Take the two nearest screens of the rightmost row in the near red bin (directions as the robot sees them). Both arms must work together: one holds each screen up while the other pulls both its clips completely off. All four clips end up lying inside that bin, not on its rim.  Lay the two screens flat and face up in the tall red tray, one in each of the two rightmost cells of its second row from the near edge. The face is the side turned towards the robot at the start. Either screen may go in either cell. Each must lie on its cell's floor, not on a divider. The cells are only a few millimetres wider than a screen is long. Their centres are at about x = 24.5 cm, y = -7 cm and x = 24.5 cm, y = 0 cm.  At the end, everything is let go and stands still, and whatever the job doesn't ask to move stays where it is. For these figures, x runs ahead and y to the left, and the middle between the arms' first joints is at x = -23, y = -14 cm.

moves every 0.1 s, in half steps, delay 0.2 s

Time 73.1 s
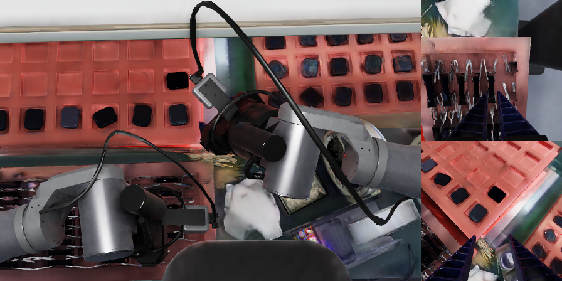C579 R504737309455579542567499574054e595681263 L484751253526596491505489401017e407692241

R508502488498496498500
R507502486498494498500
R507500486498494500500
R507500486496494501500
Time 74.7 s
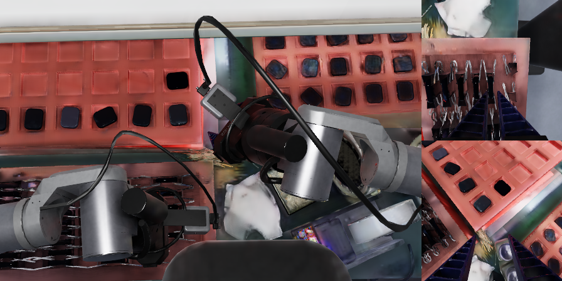C579 R507737305452580537560500580054e600679261 L484751253526596491505490401017e406688244

hold
L500506500
L500514500504500499500
L500518500
L499518496502502502500
L500516500
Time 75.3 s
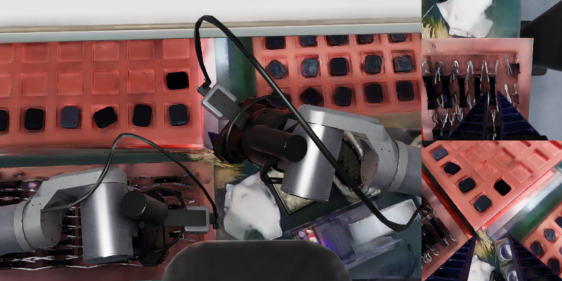C579 R507737304452580536560500580054e600679261 L484753253526596493505491400017e406688243

L502514498502500500500
L502512500
L500510498502502500500
L500510500
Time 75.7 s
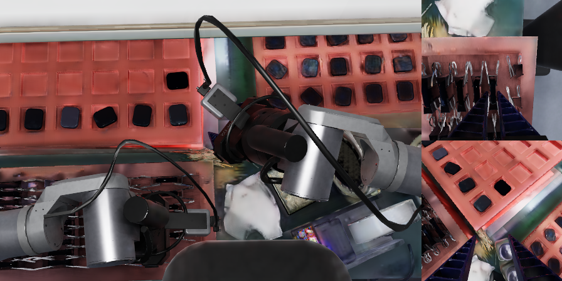C579 R507737304452580536560500580054e600679261 L485756253526596495504493400017e406689242

L500512498
L500508498
L500504498
hold
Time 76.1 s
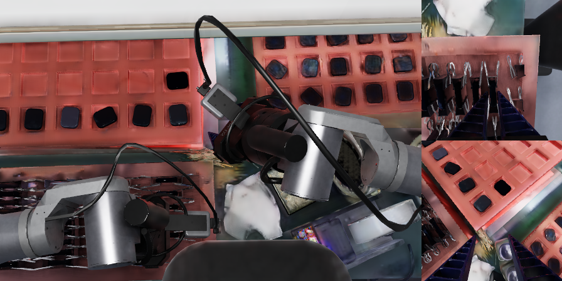C579 R507737304452580536560500580054e600679261 L485758253526596495503494400017e406690241

hold
hold
R499498488501490504483 L500502500502500502483
R499498478503482505483 L500502500502500500483
R504500472503480503490 L502500498500500500492
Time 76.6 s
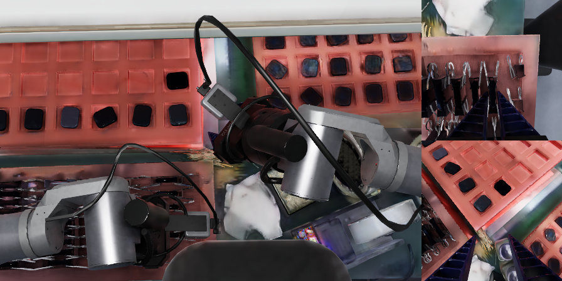C579 R506736304450579535558500582047e601678260 L484758254526597496504495400009e406690241

R503500469501480506500 L502500500500500500492
R504500471501480506500 L500488500500500500492
R504500471501480504500 L500478500
R502500471501480506500 L499470504
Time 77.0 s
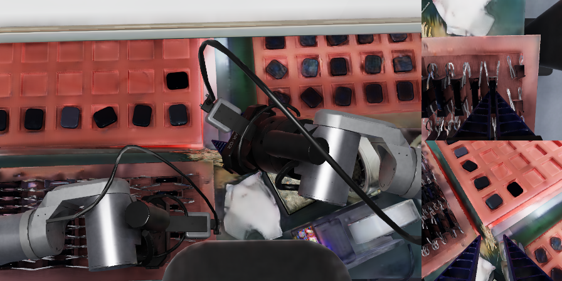C579 R507736298442576529545500589038e607676257 L485757253526596495503494400009e406690241

R502500471501482506500 L501470504
R502502471501482506500 L501470506
R500500471501482506500 L501470506
R502502471502482508500 L499470506
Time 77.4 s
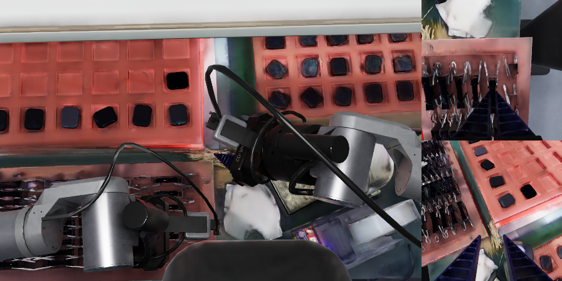C579 R507735293436574522533501594038e610673254 L485752253526596495503494400009e406688243

R498500472502482510500 L499472506
R498502472502486508500 L499474513503500495492
R496502474502486510500 L498474517504500491492e475468499
R494502471501486512500 L495482524505500487492e466466485
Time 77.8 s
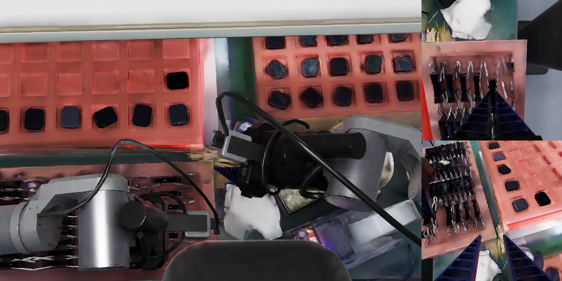C579 R506734287429569514520500598038e614671252 L485747253527596495503494400009e405686245

R494504475501488512500 L494488528505500485492
R492504475501490512500 L492492528503498485492
R491504477501492514500 L492494530503498485492
R489504476499492515500e504522479 L492494530503498485492
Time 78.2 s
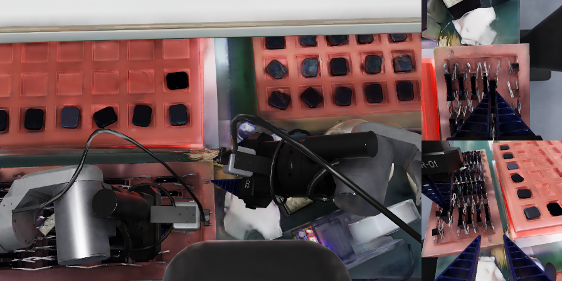C579 R504734280421561506508500600038e616672248 L484743258538593497502496400009e398680241

R489506478499492515500 L492496528503498485492
R485504479501492516500 L492496530505498485492
R484504481501494514500 L492498530503498485492
R480506482499494513500 L494498530503498487492
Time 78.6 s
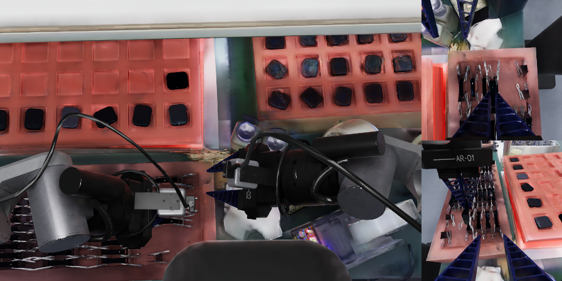C579 R501734275414551501501500600038e616676245 L483742264549587499502498400009e394676235

R479508486498494511500 L494498530504498489492
R478512493 L494498530501500487492
R477514497 L494498530501498487492
R485508499e489520496 L494500520503498493492
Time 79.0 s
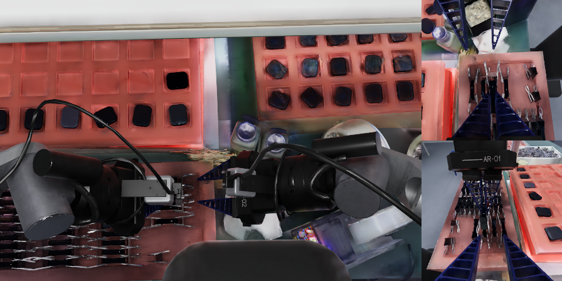C579 R497735272411545498498500600038e614680243 L483741269558582500501499400009e391674232

R488508501e490520494 L495500507
R486510501
R485510499
R492506500
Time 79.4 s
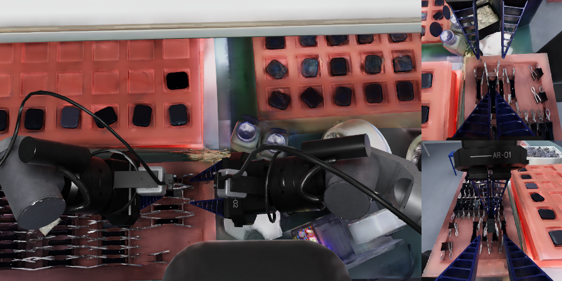C579 R493737272411545498497500600038e612684243 L483741271560580501502500400009e391673231

R492504502
R490504502
R490504500
R490506500
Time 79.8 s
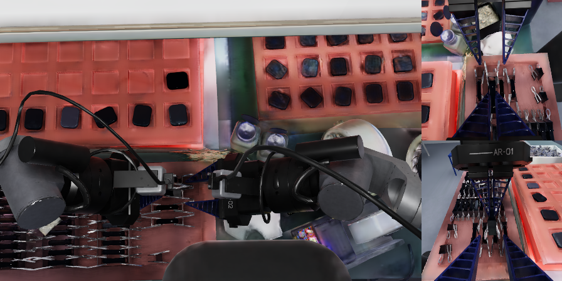C579 R492738272411545497497501600038e611685244 L482741272560580501502500400009e391673231

R490506500
R494504501
hold
hold
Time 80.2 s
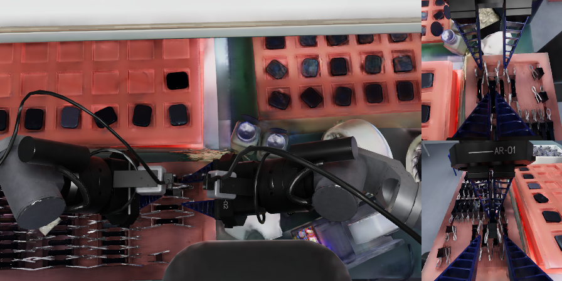C579 R490739272411545497497501600038e609686245 L482741272560580502502500400009e391673231

hold
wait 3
R498500500502500500463
R498500500502500500463
R500498498500500500478
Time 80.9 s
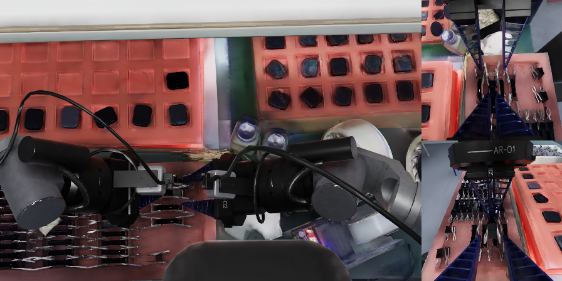C579 R490739272411546498498500600023e609686245 L482741272560580502502500400009e391673231

R500498498500500500488
R500498498500500500488
R500498498500500502488
hold
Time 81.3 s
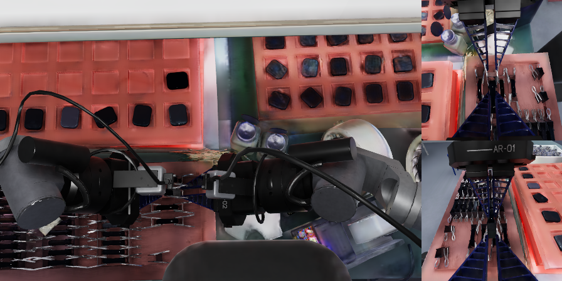C579 R490739272411546498498500600014e609686245 L482741272560580502502500400009e391673231

hold
R508496500
R518492500
R526490498
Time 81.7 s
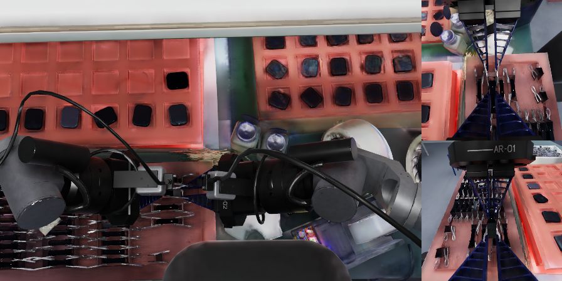C579 R491739272411545498498500600014e610686244 L483740272561580501502500400009e391673231

R528492496
R522504489499500496490 L500504508499500513492
R516508480501500494490 L500506516498500527492
R510512473 L506500525500500529492
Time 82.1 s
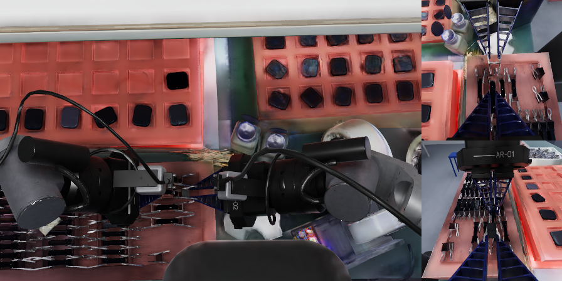C579 R495737271411545498498500600014e613684242 L481742272556583501503500400009e392674234

R509512474499500496490 L504502526500502529492
R505514474 L503500514481462516492
R499512476501500496490 L505498505464418502492
R494514475 L500500502459406499492
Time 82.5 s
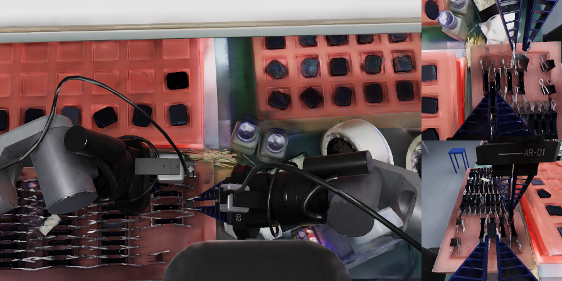C579 R496738266412547498498500600014e614683240 L482742276540592501516494401009e398677243

R489510476499498496490 L500500500459408499492
R485512479 L502498500461408498492e511534485
R481510480501500496490e485526489 L502500498459406499492e512536481
R481512480 L503500497458406497492
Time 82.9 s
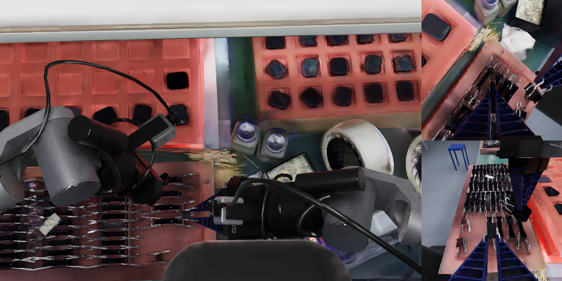C579 R493740262413550498497500600014e613685239 L481742277540592502575469442009e401681243

R480508482 L502500500458408497492
R482510485 L502500500458408497492
R480510484499498496490 L502500500459406499492
R481510486 L502500498459406499492
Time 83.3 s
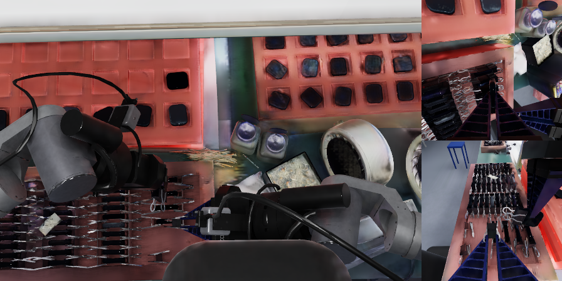C579 R489741258414551498498499600014e610690238 L481742277540592501590460516009e402686240

R479508486 L502498498458408497492
R479512486 L502498498458408497492e513532475
R480512484499500496490 L502500500461408498492e515532476
R483516487 L504500499461406498492
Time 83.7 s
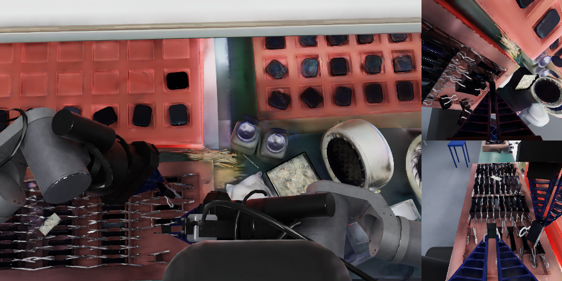C579 R484742255414552498497499600014e606695237 L481742277540592501553476581009e404691236

R481514486 L503498497458408497492
R483522487 L503498497477450497492
R485524489 L502498500496490499492
R490528492499500496490 Le489488505
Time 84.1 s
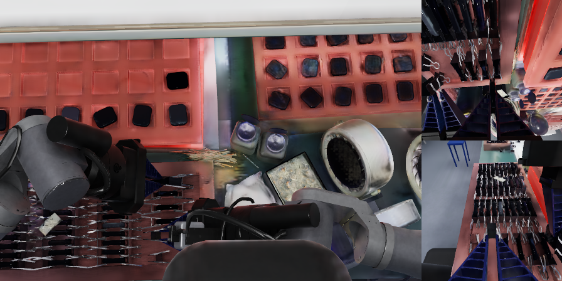C579 R480744253415553498497499600014e602699236 L481742277540591501498500600009e406695232

R490532494 Le487484505
R495532497
R500528498
R502524500
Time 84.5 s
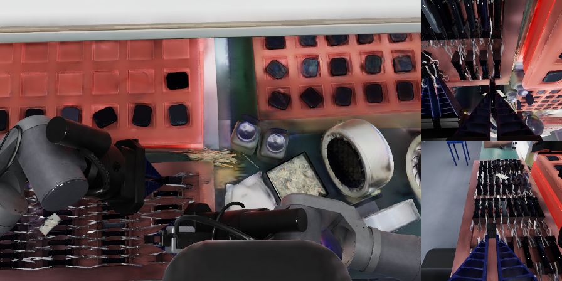C579 R477749252416554498497499600014e599701235 L481742277540591501498500600009e405694232

R502516498
R502514498
R500514498
R500516500
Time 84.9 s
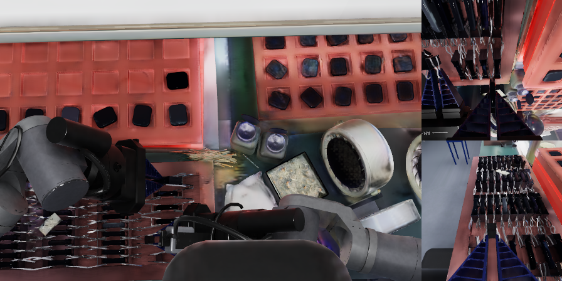C579 R477751252416554498497500600014e598702235 L481742277541591501498500600009e405694232

R502516500 Le493490504
R502516500 Le491488504
R502514498
R502510498
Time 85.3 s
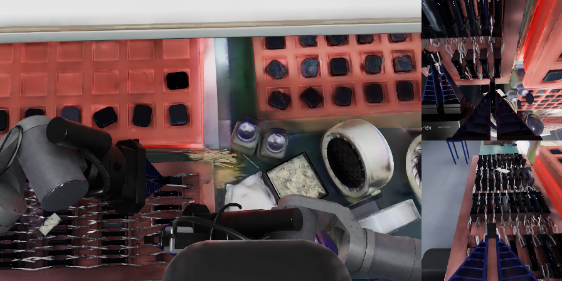C579 R477753252416554498497499600014e598702235 L481742277541591501498500600009e404693233

R502508500
R502506500
R502506500
R502504500
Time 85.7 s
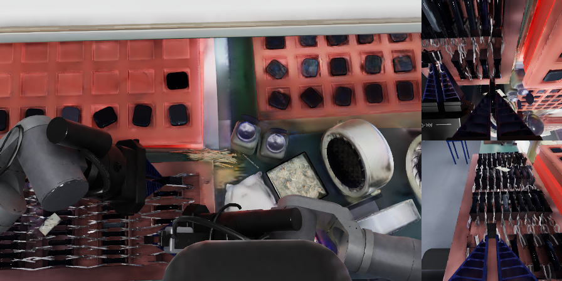C579 R477754252416554498497499600014e597703235 L482742277541591501498500600009e404693233

hold
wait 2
R500502500500500500516
R500502500500500500516
R500500500500500500513
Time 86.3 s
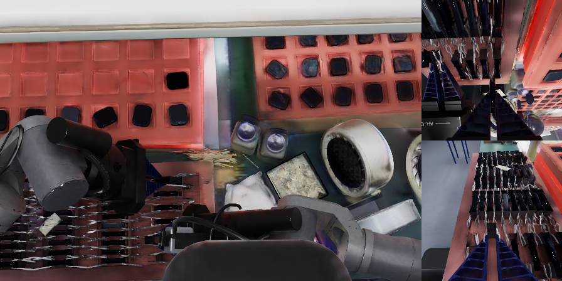C579 R477755252416554498497499600016e597703235 L482742277541591501498500600009e404693233

hold
hold
hold
hold
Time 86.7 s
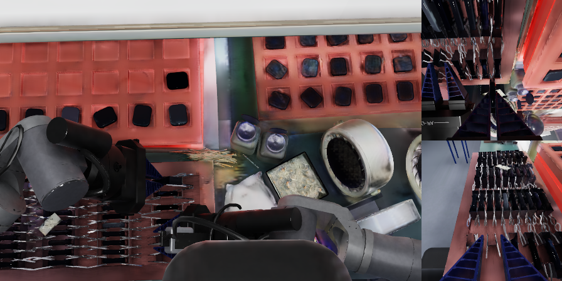C579 R477755252416554498497500600029e598702235 L482742277541591501498500600009e404693233

R526462507500500498500
R550426514501500496500
R558434532503500493500
R557460537502500491500
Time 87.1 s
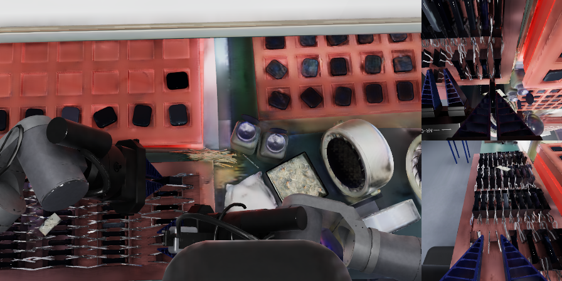C579 R482748253417556497497500600029e602699236 L482742277541591501498500600009e404693233

R558474542504502489500
R532484526503500493500
R524478534503500493500
R529470547502500489500
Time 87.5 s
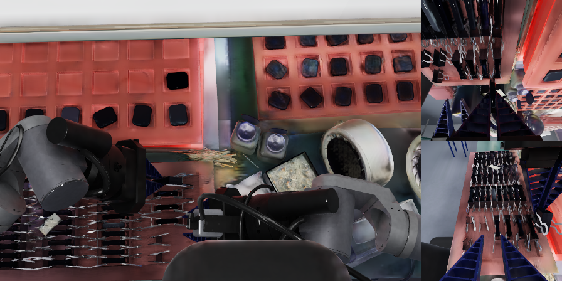C579 R492742259420560498497500600029e609690241 L482742277541591501498500600009e404693233

R522474544502502491500
R511476541502502491500
R508474545501500487500
R501470553502500489500
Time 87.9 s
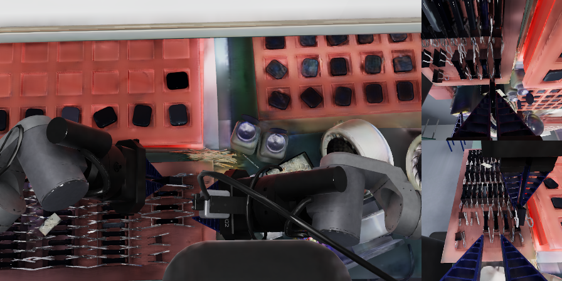C579 R496737266425566498498501600029e609684247 L482742277541591501498500600009e404693233

R495474544502502491500
R492486537503502493500e477498526
R488492531501500496500
R488502521
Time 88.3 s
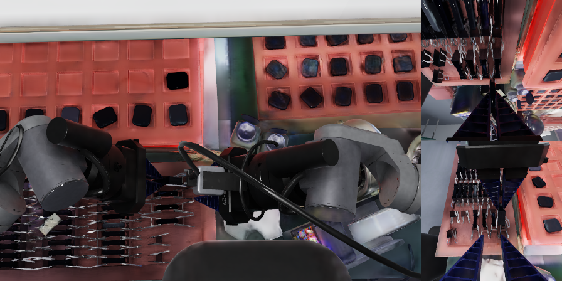C579 R496733274429571499498500600029e606681254 L482742277541591501498500600009e404693233

R487508515502500498500
R487512505
R488512503
R494508501
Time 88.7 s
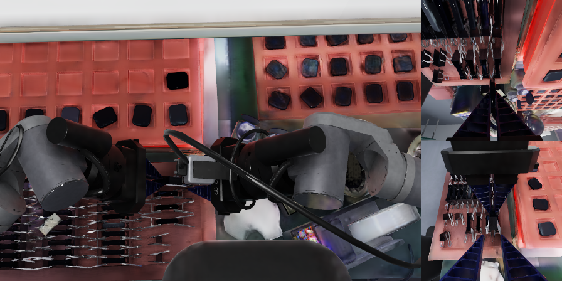C579 R493734277430572499498500600029e602683256 L482742277541591501498500600009e404693233

R495506503
R493508504
R493508504
R492508502
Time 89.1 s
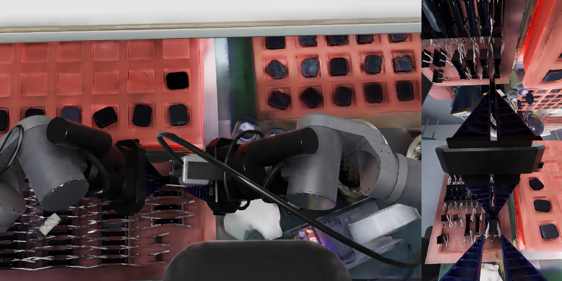C579 R492735277430572498498500600029e600684257 L482742277541591501498500600009e404693233

R490508502
R492506502
R497504503
hold
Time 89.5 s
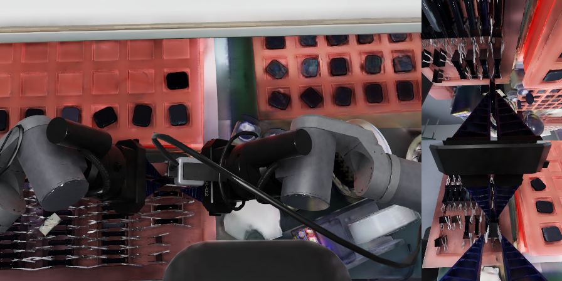C579 R490737277430572498498500600029e599685257 L482742277541591501498500600009e404693233

hold
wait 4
R500500502500500500472
R500500500500500500472
R500498500500500500485
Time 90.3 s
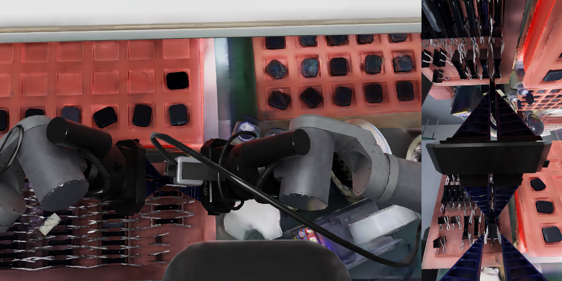C579 R490737277430572499498500600016e599685257 L482742277541591501498500600009e404693233

R500498500500500500488
R500500500500500500488
R500500500500500500488
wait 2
R508492500
R516486500
R522482497
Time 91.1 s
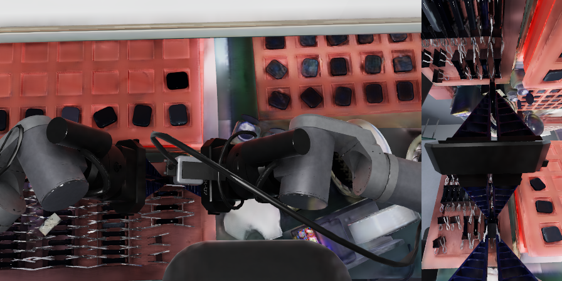C579 R490737277431572499498500600014e599685257 L482742276541591501498500600009e404693233

R521486495
R517500486500500502490 L500502498519542502492
R512508479499500506490 L500502498537584502492
R509514476499500506490 L500498502543596501492
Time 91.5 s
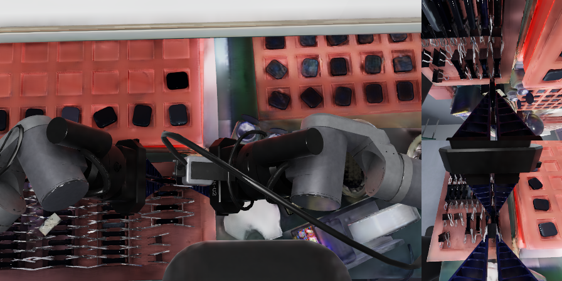C579 R494734276430571499498499600014e603683255 L481742276540592501512494599009e403691234

R507516476499500504490 L500498502543596501492
R505516474499500504490 L500500500541596501492
R505518474499500506490 L502500500541596501492
R504518472 L502500502541596501492e503492516
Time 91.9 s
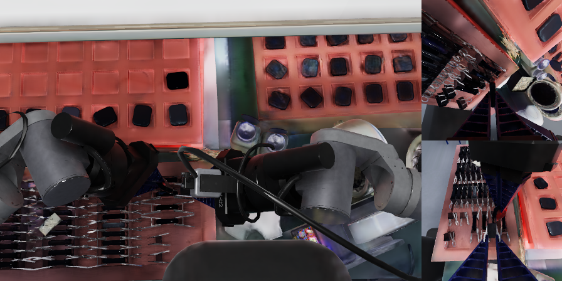C579 R495736271427568499498499600014e606685250 L481742276540592501574467559009e402687238

R505516474499500504490 L502498502543596501492e503494514
R501514475499500506490 L502494502528552486492
R503516475499500506490 L501490504510512473492
R500514471499500506490 L495492503504500471492
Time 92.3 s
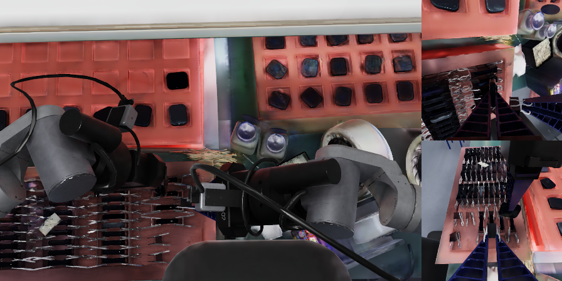C579 R495739267424564499498499600014e608687245 L482741277545590502589456495009e401685238

R500514473499500504490 L497490505505500468492
R498514472499500504490 L495490507505500468492
R498514474499500506490 L495490505503500469492
R496514472497500507490 L495490507503500469492
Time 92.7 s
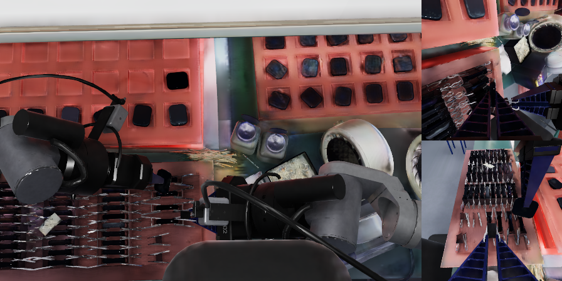C579 R494741262421561499498499600014e610688241 L482739278562578504578439492009e397685229

R496514474499500504490 L497492507505500468492
R495516477499500504490 L495492507505498468492
R492514475499500506490 L495490507503498469492
R495520479 L497496505500498484492
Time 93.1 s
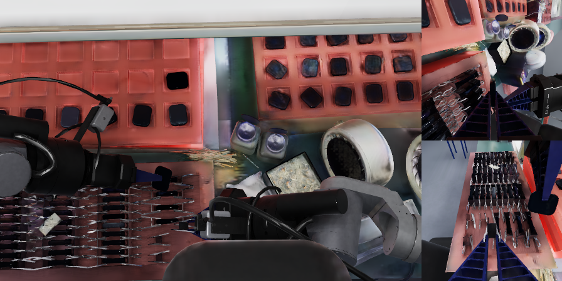C579 R493743256418557498497499600014e611690236 L482736279581559506559420487009e396689220

R496524480498500502490
R495526487
R496530491498500502490
R497528495
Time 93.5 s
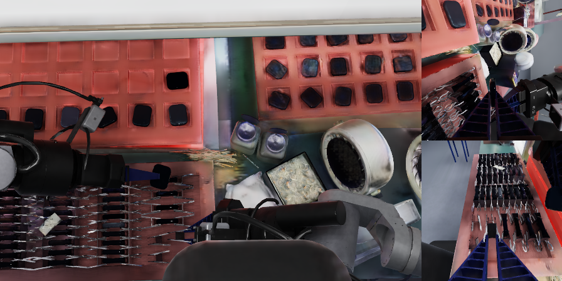C579 R491747253417555498497499600014e610693233 L481736279584553506554416488009e398691218

R499526496
R500520498
R502512498
R500510498e496508491
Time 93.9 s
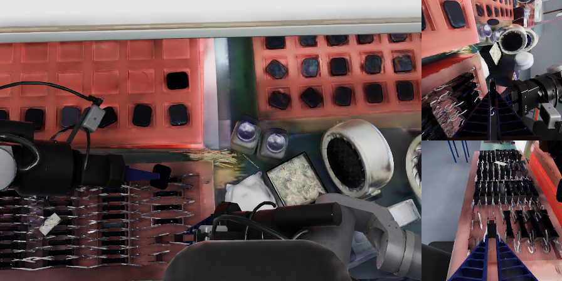C579 R491752253416554498497499600014e609694232 L481736279585553506553416488009e398691218

R500512498e494510489
R500514500
R502514500
R500512498
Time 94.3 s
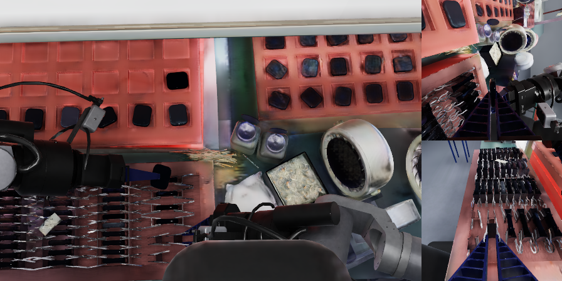C579 R490753252416554498497499600014e608695231 L481736279585553506553416488009e398691218

R500510498
R500506498
R502504498
hold
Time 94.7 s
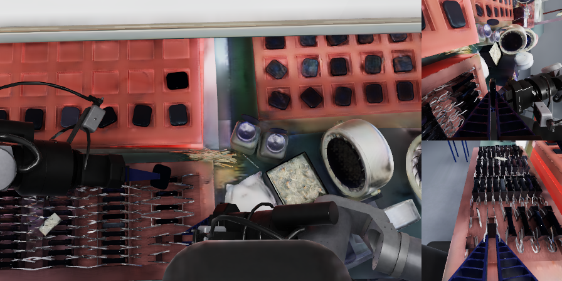C579 R490755253416554498497499600014e608696231 L482736279585553506553416488009e398691217

R502504498
R502504498
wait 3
R500500500500500500514
R500500500500500500512
R500500500500500500508
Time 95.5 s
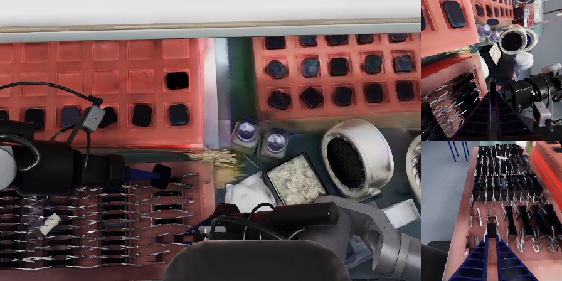C579 R490755252416554498497499600016e608696231 L482736279585553506553416488009e398691217

hold
hold
hold
R517460513500502502500
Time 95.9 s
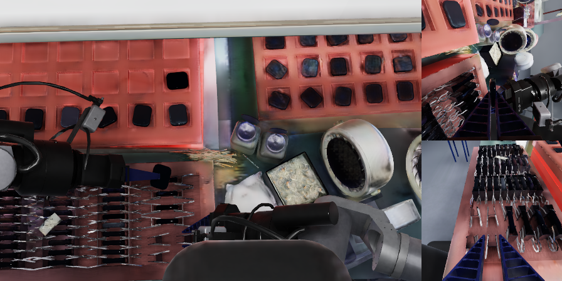C579 R490755252416554498497499600024e609695231 L482736279585553506553416488009e398691217

R536420523501506504500
R531420548502512508500
R516440562503514512500
R502458565502514510500
